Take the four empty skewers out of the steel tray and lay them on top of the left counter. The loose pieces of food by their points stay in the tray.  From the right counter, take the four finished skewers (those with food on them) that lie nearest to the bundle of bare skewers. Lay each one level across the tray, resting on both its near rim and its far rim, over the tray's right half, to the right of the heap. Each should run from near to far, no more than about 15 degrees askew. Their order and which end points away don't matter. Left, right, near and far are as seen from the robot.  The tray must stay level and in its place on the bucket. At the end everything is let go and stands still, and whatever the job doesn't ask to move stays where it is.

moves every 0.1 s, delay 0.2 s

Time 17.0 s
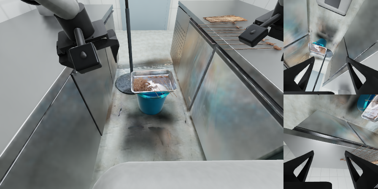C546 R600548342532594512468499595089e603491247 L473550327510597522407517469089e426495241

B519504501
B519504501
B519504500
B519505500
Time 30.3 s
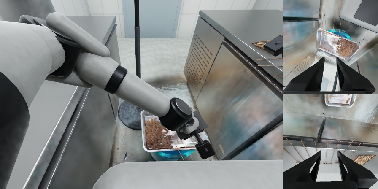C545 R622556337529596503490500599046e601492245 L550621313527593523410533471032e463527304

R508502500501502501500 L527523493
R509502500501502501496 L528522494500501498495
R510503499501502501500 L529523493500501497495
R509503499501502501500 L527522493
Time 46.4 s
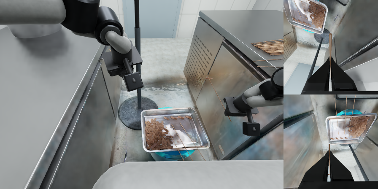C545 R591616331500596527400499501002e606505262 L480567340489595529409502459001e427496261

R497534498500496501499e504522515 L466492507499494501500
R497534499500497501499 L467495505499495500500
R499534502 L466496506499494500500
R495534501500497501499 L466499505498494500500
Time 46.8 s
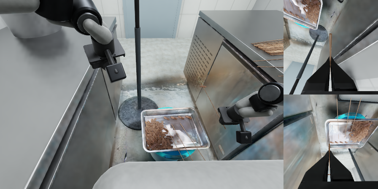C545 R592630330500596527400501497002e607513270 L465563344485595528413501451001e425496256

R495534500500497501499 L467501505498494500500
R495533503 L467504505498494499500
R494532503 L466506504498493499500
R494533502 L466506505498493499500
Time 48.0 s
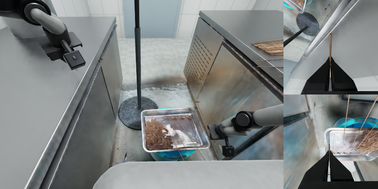C545 R592661329500597525400501495002e604534283 L433563350480596521427500432001e423498255

R495507505 L493505501
R495506504 L495505500499499499500
R495505504 L496505500
R496505503 L497504500
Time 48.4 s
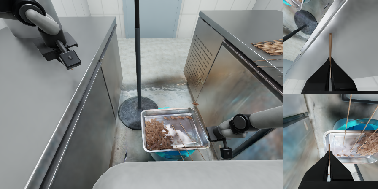C545 R592664329500597525400501495002e603537284 L429563351480596520428500430001e422499255

R496505504 L497504500499500499500
R496505504 L497505500
R495504504 L498505499
R495501504 L500505499
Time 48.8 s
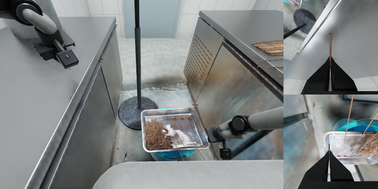C545 R592666329500597525400501495002e603539284 L427563351480596520429500429001e422499256

R495500505 L501504499
R496500505 L502504499
R496500505 L502504499
R496500504 L502504499
R497500503 L502504500
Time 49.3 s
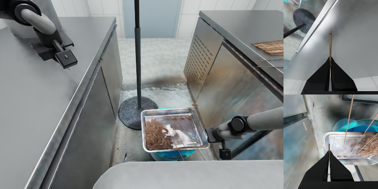C545 R592666330499597526400501494002e603539284 L427564351480596519429499430001e422499256

R498500501 L501503500
hold
hold
hold
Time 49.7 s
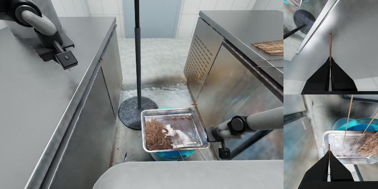C545 R591666330499596527400501494002e602541285 L427564351481596519429500430001e422499256

R498513501501500501499 L500507500500499500500
R498523501502499501499 L500512500
R498527498 L500514499
R498517496 L501511498
R499512500 L502509499
R501511502 L502508500
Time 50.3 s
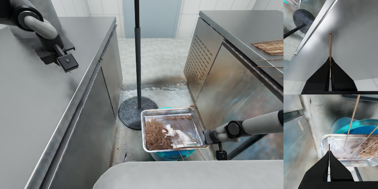C545 R590674330497596528400499493002e601546286 L427568351481596519429500430001e422500256

R501513500 L501510499
R500512498 L501508499
R500510500 L501507499
R501507501 L501506499
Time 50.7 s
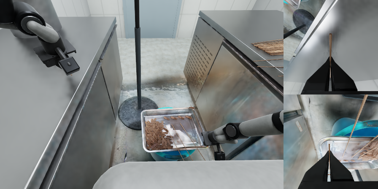C545 R590678331498596528400499493002e599550286 L427570351480596520429500429001e422500257

R501507500 L502506499
R501506500 L502506499
R501506500 L502506499
R500506500 L501506499
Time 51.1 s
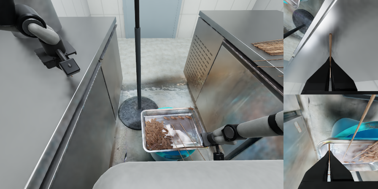C545 R590680331498596528400500493002e598552287 L427571351480596520429500429001e422501257

R501504500 L501504500
R501502500 L501503499
L501503499
R502501501 L501503500
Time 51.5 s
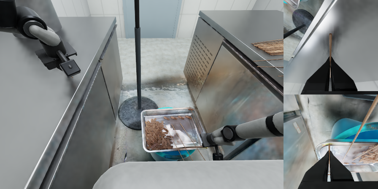C545 R590681331497596528400499493002e598553287 L427571351481596520429500429001e422501257

R502501500 L501502500
L501502500
L502502500
L501501500
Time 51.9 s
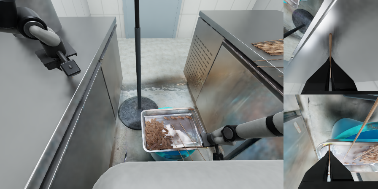C545 R591681331498596528400500493002e598553287 L426572351480596519429500429001e422501257

L501501500
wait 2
R500501498
R500501496
R500501495
R498501493
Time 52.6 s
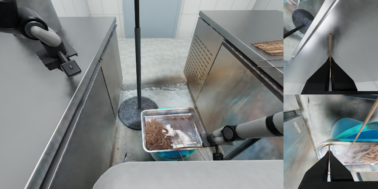C545 R590681331498596529400500493002e598553287 L427572351480596519429500429001e422501257

R499501492
R501501494
R501501497
hold
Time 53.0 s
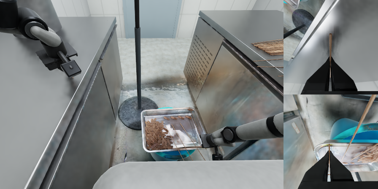C545 R589681330496596529400498493002e598553286 L427572351480596519429500429001e422501257

R499501498
hold
hold
hold
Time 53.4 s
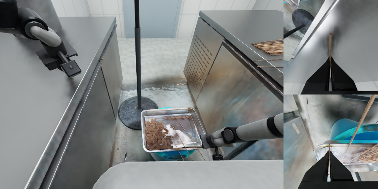C545 R589681329496596529400498493002e598553286 L427572351480596519429500429001e422501257

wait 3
R500501500501500500516 L500501500501500500517
R500501500501500500516 L500501500501500500517
R501501500500500500513 L499500500500500500513
hold
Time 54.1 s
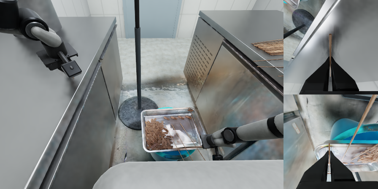C545 R589681329496596529400499493015e599553286 L427572351480596520429500429014e422501257

hold
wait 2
R500490500 L499488500
R499480500 L499476500
R502468502 L514473498501503500500
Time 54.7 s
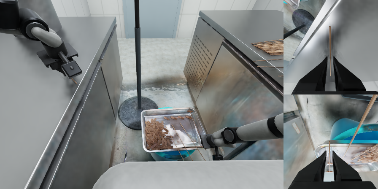C545 R588679328496596529400498492017e600550286 L427571350480596518430499429015e422500256

R504463504 L528477496502506500500
R504466503 L532485493501507500500
R504468503 L532492492501507501500
R502468501 L534497492500507501500
